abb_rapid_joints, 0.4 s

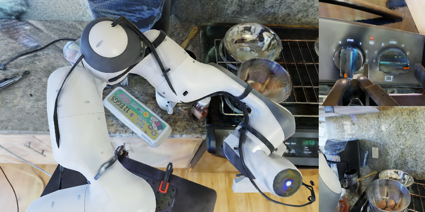R joints -150 -68 98 -144 107 93 -136, 349 -320 3, 48 14 -87, -33 94 -3, 71. Camera 32 -130 798, 43 14 -89, 32 -95 0
MoveAbsJ [-149.5,-67.7,98.2,-143.6,106.6,93.3,-135.7], vmax, fine, tool0;
g_MoveTo 70.9;

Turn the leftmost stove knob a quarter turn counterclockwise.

MoveAbsJ [-148.6,-66.4,88.4,-145.9,97.6,88.1,-136.1], vmax, fine, tool0;
g_MoveTo 70.5;
